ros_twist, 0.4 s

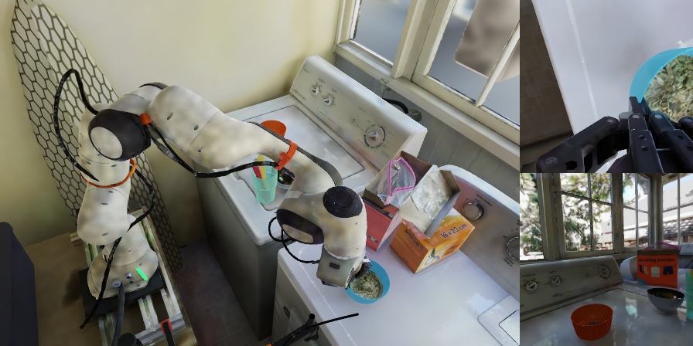R 476 -461 101, 20 -5 -98, 96 -20 21, 3. Camera 90 -729 899, 33 63 -70, 89 -46 0

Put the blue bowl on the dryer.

twist: {linear: {x: 0.000, y: -0.143, z: -0.031}, angular: {x: -0.01, y: 0.00, z: -0.12}}
gripper: {position: 0.000}
